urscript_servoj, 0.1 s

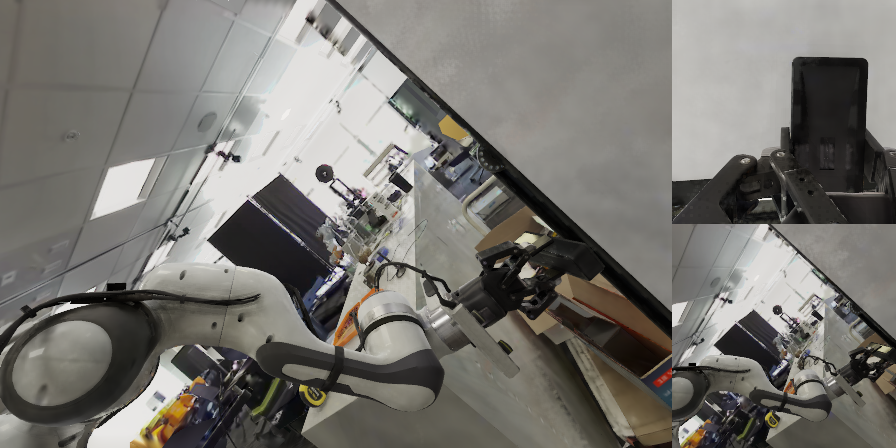R joints 7 32 -7 -119 -121 117 65, 690 -175 61, 63 -77 -11, -7 9 -99, 49. Camera 294 -439 383, 55 83 -7, 52 -41 -75
servoj([0.1245, 0.5513, -0.1301, -2.0718, -2.1062, 2.0404, 1.1338])
rq_move(113)

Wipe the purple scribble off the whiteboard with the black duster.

servoj([0.1627, 0.3177, -0.0539, -2.2140, -1.8247, 2.1549, 0.8693])
rq_move(230)
